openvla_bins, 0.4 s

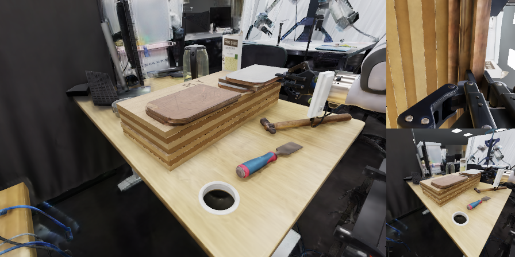R 313 -186 681, -68 -34 65, -4 -87 -50, 15. Camera 357, -4 -86 -50

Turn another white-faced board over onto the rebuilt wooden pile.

125 99 110 126 126 121 0
